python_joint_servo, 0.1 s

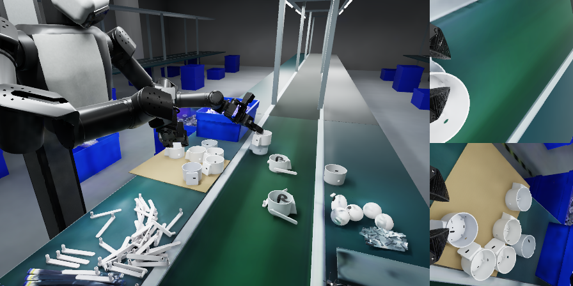R joints -66 -37 81 -111 -36 29 45, 331 100 218, -22 72 -66, 94 33 4, 33. L joints -27 31 8 -60 50 32 35, 571 643 103, 53 57 -63, 76 -65 5, 34. Camera 730 -727 607, -27 88 -39, 96 29 -1
right.servo_j([-1.145, -0.650, 1.417, -1.936, -0.636, 0.510, 0.780])
right.gripper.move(0.033)
left.servo_j([-0.476, 0.549, 0.146, -1.048, 0.865, 0.551, 0.609])
left.gripper.move(0.034)

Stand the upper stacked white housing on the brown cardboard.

right.gripper.move(0.034)
left.servo_j([-0.477, 0.546, 0.142, -1.042, 0.863, 0.544, 0.608])
left.gripper.move(0.000)
